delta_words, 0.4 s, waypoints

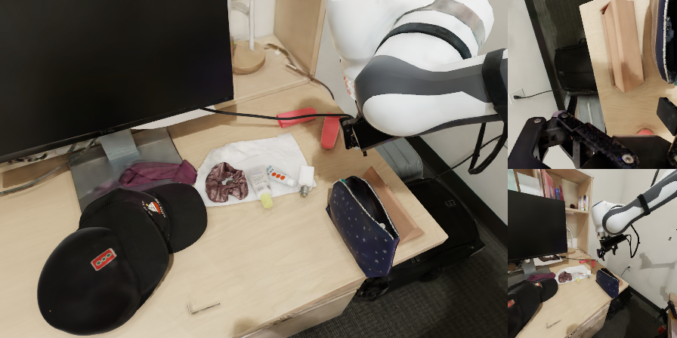R 251 503 444, 40 91 7, -90 41 -13, 88. Camera 686, 0 79 61, 100 0 0

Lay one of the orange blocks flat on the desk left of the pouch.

R left 63 down 95 away 163 tipaway 12 cw 20 tipleft 21
